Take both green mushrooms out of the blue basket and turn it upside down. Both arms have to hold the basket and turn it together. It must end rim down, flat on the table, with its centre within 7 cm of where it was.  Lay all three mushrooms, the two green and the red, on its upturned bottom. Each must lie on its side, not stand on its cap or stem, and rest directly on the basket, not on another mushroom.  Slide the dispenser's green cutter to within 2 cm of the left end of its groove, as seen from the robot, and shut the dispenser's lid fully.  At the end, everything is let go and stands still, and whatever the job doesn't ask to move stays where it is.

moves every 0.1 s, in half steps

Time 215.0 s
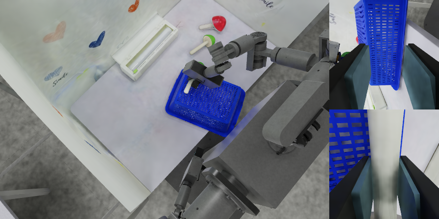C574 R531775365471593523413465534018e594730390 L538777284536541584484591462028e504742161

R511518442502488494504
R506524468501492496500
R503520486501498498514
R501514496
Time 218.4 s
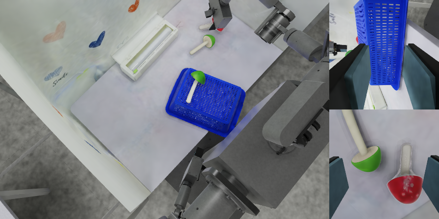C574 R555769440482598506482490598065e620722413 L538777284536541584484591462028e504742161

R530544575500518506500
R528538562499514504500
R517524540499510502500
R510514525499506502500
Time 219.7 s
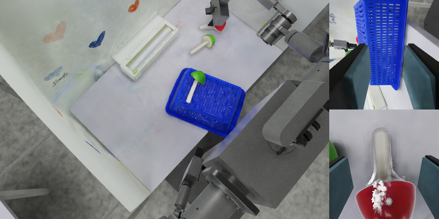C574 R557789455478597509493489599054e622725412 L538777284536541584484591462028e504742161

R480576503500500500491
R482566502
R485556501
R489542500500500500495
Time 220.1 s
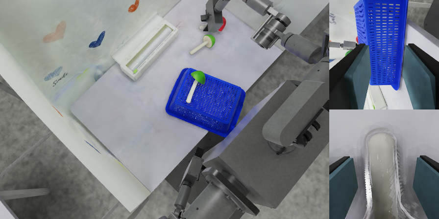C574 R554802456479597509492489599048e617726409 L538777284536541584484591462028e504742161

R491532501500500500495
R496520500500500500481
R498508499498500499483
R498504499500500500481
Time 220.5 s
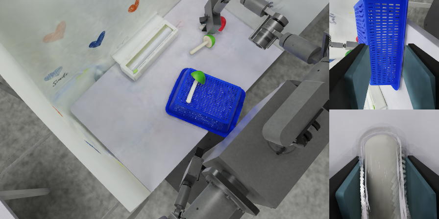C574 R553806456479597508492490599029e614726409 L538777284536541584484591462028e504742161

R498500499500500500485
R500500500500500500492
R500500500500500500493
R500500500500500500493
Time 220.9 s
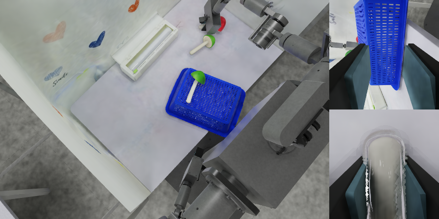C574 R553806456478597509492489599022e614726408 L538777284536541584484591462028e504742161

hold
R497484497
R493468491
R479448464499498502490
R471432440500496506490
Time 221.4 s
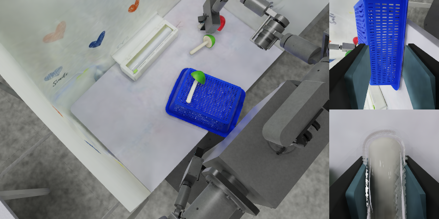C574 R549797450477597508491489599022e616727408 L538777284536541584484591462028e504742161

R465428423498494510490
R461428411498492512490
R470436403498488512490
R479442401497486507490
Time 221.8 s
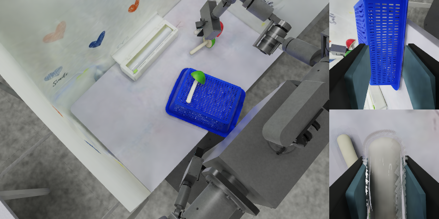C574 R542782430470595505485491598022e619732405 L538777284536541584484591462028e504742161

R496454396497480503490
R508466392496476500490
R524478389493470495490e508506495
R534486385495464492490e506506496
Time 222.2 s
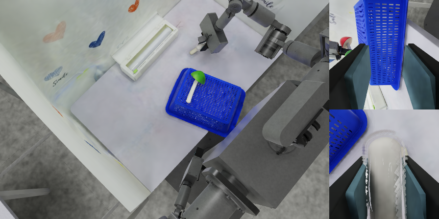C574 R545776405471596494465496593022e620735403 L538777284536541584484591462028e504742161

R543492386495464490490
R546494383495464490490
R546494383495462490490
R544494382495462490490
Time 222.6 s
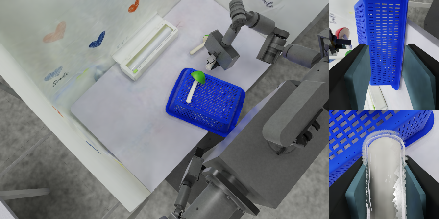C574 R556774380483597484440503580022e619738399 L538777284536541584484591462028e504742161

R527496386498464493490
R513498390499464497490
R493502393502464505490
R476504397507464509490
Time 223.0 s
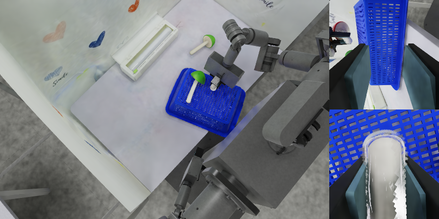C574 R557774356489598481421502561022e611740391 L538777284536541584484591462028e504742161

R462506402508466512490
R450506405509468516490
R465512429508476514490
R477520453505482508490
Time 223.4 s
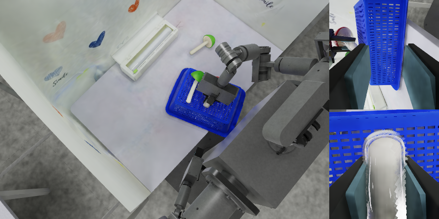C574 R549777339482597484410491543022e602741382 L538777284536541584484591462028e504742161

R489520477501492503509e497500497
R498518493e504500506
R501510503500500500514
R501502503502500501511
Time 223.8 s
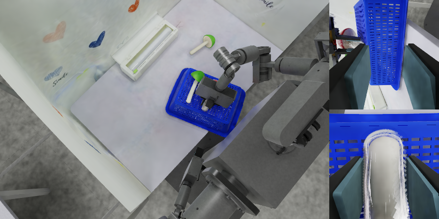C574 R548780337482597484409490540033e602741382 L538777284536541584484591462028e504742161

R500500500500500500511
R500498500500500500508
hold
hold
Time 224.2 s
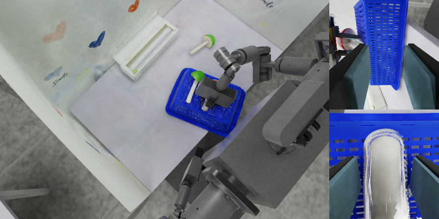C574 R548780337482597485409489540042e602741382 L538777284536541584484591462028e504742161

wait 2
R502494501
R504488501
R505470504
R506456507
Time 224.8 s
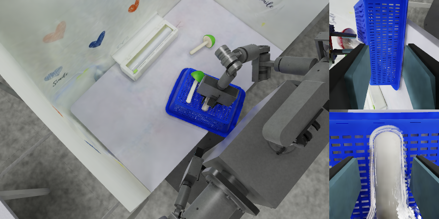C574 R549776338482597485409490540042e600740383 L538777284536541584484591462028e504742161

R503444514495502502500
R502434518490504503500
R493422536477512504500
R485414552467518507500
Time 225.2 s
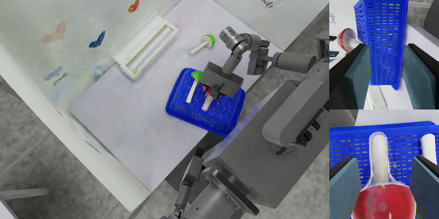C574 R549762342480595475411493545042e599736387 L538777284536541584484591462028e504742161

R488448579477524504505
R493486598489526502505
R497510610498526499507
R500526615504526495505e557490547
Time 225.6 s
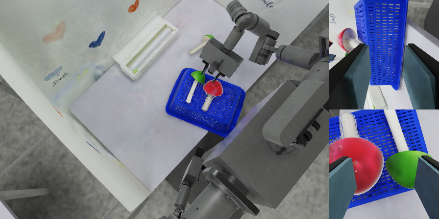C574 R547756362473591470421497561050e608735397 L538777284536541584484591462028e504742161

R501530618504526495507e557488542
R504532621506526496505
R502530620506528496507
R504530617503526497506
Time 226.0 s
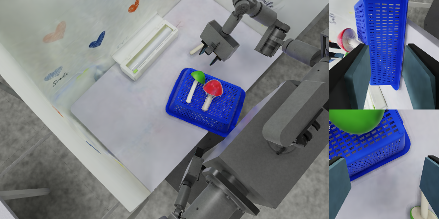C574 R547764390470593480436496577061e619732405 L538777284536541584484591462028e504742161

R503530618503526497505
R504530617504528495500
R510528610506520496500
R517526609507514494500
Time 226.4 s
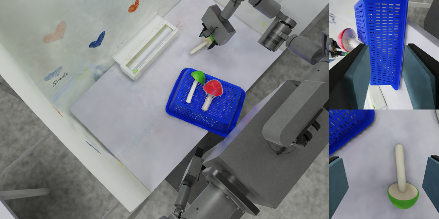C574 R549771415470595488450495586065e624729409 L538777284536541584484591462028e504742161

R521520580504506495500
R520514554506500496500
R511506528
R502500505
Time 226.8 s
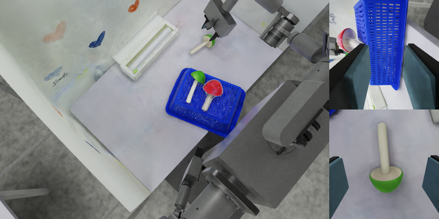C574 R552773425472596492451493587065e626727411 L538777284536541584484591462028e504742161

hold
hold
R501512503
R501524503497498501500
R503550503497494501488
